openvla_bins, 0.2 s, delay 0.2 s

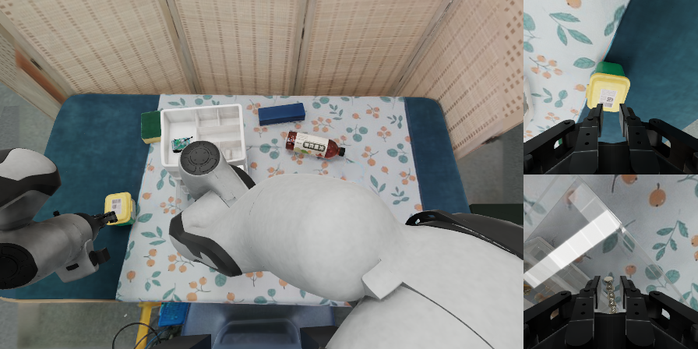R -146 71 793, -12 31 94, -61 73 -32, 23. L -411 115 717, -16 -4 99, -94 33 -13, 20. Camera 860, -1 -40 -91

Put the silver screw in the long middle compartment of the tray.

128 128 128 128 129 128 1 128 128 128 128 128 128 60
